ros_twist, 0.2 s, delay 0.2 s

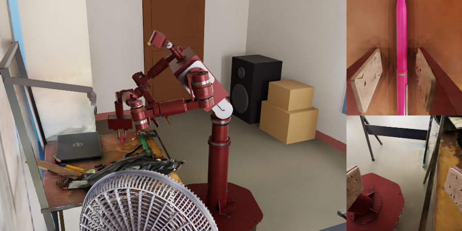R 358 65 113, -40 73 -56, 89 44 -6, 74. L 609 11 20, -2 -26 -97, -100 7 0, 29. Base. Head 0 63. Camera 482 2013 876, -9 -94 -34, -100 9 0

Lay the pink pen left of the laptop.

right_twist: {linear: {x: 0.000, y: 0.000, z: 0.000}, angular: {x: 0.00, y: 0.00, z: 0.00}}
right_gripper: {position: 0.074}
left_twist: {linear: {x: -0.006, y: -0.002, z: -0.012}, angular: {x: 0.00, y: 0.02, z: 0.00}}
left_gripper: {position: 0.028}
cmd_vel: {linear: {x: 0.000, y: 0.000}, angular: {z: 0.00}}
head: {pan: 0.00, tilt: 0.00}
